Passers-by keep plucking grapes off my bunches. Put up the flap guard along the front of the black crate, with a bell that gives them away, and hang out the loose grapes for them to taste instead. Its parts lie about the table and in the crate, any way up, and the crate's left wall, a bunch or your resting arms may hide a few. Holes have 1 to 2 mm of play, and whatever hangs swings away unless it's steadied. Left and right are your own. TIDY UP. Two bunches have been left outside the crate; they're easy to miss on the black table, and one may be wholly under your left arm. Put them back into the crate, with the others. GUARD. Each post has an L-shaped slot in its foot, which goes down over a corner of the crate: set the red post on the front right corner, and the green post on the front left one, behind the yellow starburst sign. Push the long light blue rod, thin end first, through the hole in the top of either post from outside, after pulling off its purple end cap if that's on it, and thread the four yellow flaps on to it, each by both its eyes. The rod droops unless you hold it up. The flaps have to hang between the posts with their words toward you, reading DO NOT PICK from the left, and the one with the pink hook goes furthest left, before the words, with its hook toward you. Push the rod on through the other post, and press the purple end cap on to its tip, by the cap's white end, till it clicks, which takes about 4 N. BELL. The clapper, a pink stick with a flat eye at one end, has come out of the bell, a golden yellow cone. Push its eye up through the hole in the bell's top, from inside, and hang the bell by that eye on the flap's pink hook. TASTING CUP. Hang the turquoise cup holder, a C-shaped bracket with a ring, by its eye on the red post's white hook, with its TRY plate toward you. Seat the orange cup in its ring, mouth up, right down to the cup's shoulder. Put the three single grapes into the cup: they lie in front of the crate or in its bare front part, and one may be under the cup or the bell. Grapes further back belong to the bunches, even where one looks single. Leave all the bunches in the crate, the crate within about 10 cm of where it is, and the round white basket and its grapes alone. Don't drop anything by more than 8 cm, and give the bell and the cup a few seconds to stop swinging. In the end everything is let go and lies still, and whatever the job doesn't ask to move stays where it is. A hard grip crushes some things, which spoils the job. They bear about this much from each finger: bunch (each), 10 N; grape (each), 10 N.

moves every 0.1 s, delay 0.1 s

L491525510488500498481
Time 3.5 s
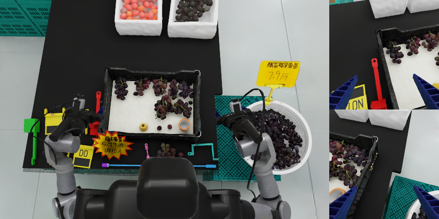C573 R579783339481560578596497526104e607753224 L417783342520558579597500476103e407769232

L482550519476501496481
L480560522471498498460
L483563519471495499460
L492562513473494502460
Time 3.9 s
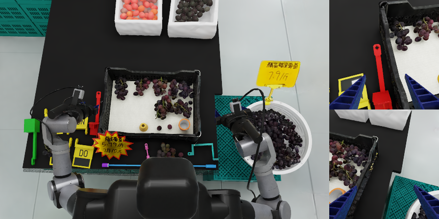C573 R579783339481560578596497526104e607753224 L411803349521579557597490479064e404763249

L495562508474494504473
L500536504485497502485
L502511501495499500495
hold
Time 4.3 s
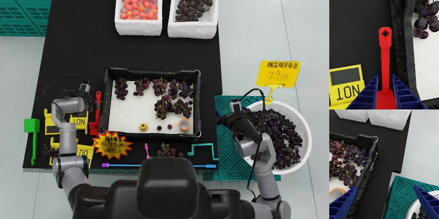C573 R579783339481560578596497526104e607753224 L409822352515593534599488488028e408757266

hold
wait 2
L501510503500500501500
L503518506
L505518505500500501500
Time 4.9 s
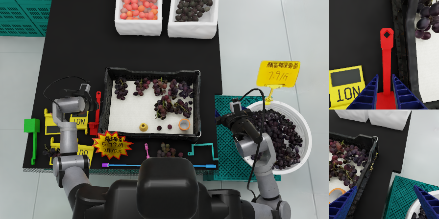C573 R579783339481560578596497526104e607753224 L409824353514593534599489489028e409757267

L503514504
L503512504
L502511504
L502507503
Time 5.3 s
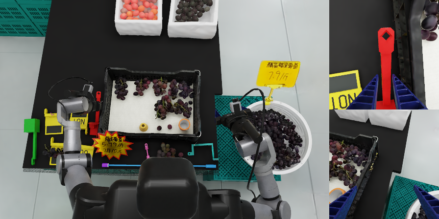C573 R579783339481560578596497526104e607753224 L410830354513593534599490489028e412757269

L502506502
L502505502
L501506502
L501506503
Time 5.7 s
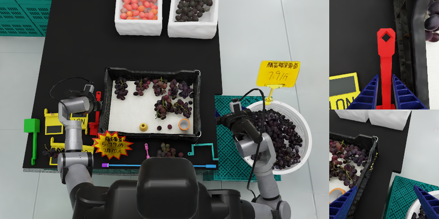C573 R579783339481560578596497526104e607753224 L411832355513593534599490489028e413757270

L502505502
L502504502
L501503502
L501502501500500501480
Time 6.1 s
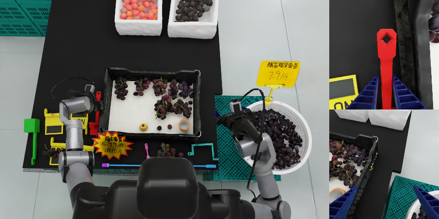C573 R579783339481560578596497526104e607753224 L411834356513593534599490489028e414756271

L501501500500500501480
L502500500500500500489
L501500500500500500489
L500500500500500500489
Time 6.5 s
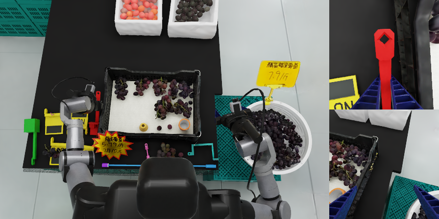C573 R579783339481560578596497526104e607753224 L411834356512593534599491489018e414756271

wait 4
R524492498499506502500 L499486498
R547484495498512503500 L498473497
R562480494497518503500 L493457498
R560480493497520504500 L493451496
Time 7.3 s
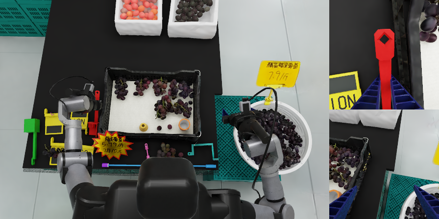C573 R594778337490562578599501512104e609750223 L411825354513594533599491489018e411756270

R559480494498520505500 L492447497
R559480494498520505500 L493448497
R559480494498520505500 L496444508509496505490
R558479494498520505500 L500439521516492509490
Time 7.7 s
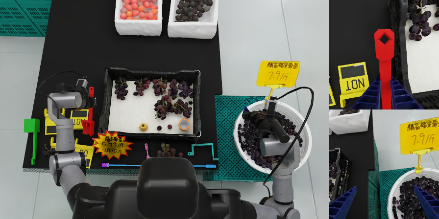C573 R615771335506564577599508486104e612746223 L408807353511593535599492491018e407754269

R556480494499519504500 L510439526522491512490
R553480495499517504500 L517440528525491513490
R531488497499510502500 L533447526526494511490e509509497
R510495500500503501500 L540451525527494510490e514511499
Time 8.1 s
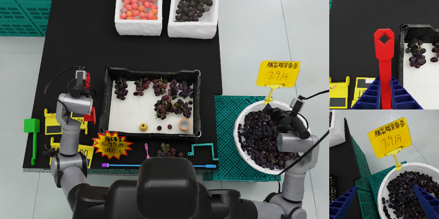C573 R636764332520566572592513462104e615741225 L412782364489577562599509506018e408756267

L552462521528497508490
L561468519529499507490
L566478515528502505490
L569484512527505503490
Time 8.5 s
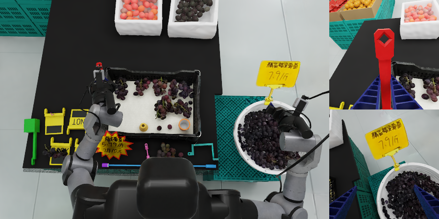C573 R637763332521567572591513461104e615740226 L432766373477543587597516518018e417763265

L569491507525508502490
L570495504524511502490
L569497498523515501490
L568498494521519501490
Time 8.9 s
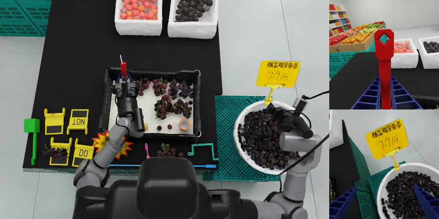C573 R637763332521567572591513461104e615740226 L460759376488505599599511512018e428771259

L565496488518522501490
L563494484515524501490
L560491479513526501490e486496501
L557490476511527502490e482493506
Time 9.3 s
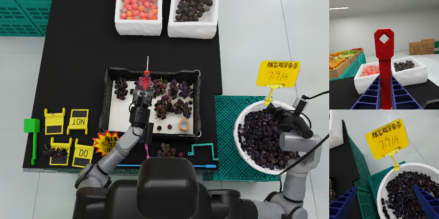C573 R637763332521567572591513461104e615740226 L488756370520478595598511482018e429773254

L557488471509528503490
L556487468507529503490
L555488464505529504490
L554490462503529505490
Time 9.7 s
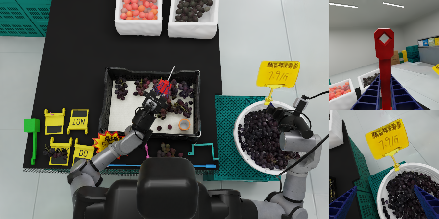C573 R637763332521567572591513461104e615740226 L511751357557469576582516445018e421768260

L554495458501529505490
L553498457500529506490
L549507456498529508490
L546511456497528509490
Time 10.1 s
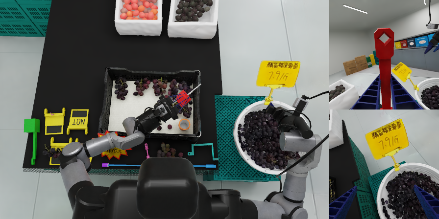C573 R637763332521567572591513461104e615740226 L533750339585474545551519416018e416753275

L541519456494527510490
L538524456493527511490
L530528461493524511490
L525528464492522510490
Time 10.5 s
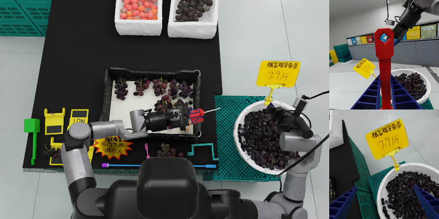C573 R637763332521567572591513461104e615740226 L551759318599490506507511401018e425733291

L517527471493518509490
L513523476494515508490
L507513489497508505490
L502503499
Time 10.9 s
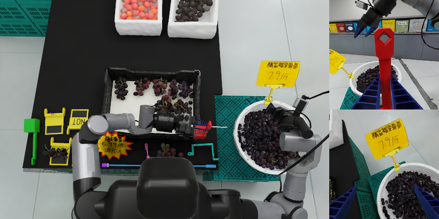C573 R637763332521567572591513461104e615740226 L557768307599500485485501401018e437726296

L499499503
hold
hold
L500498501
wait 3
L499509500
L498519500499498499490
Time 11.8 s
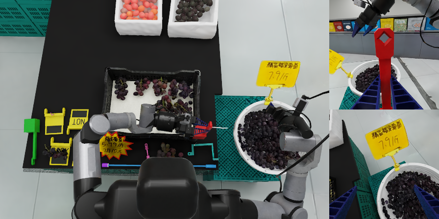C573 R637763332521566572591513461104e615740226 L556768308599501485485502401018e438726296

L497528501
L496528503
L497517503
L497512503
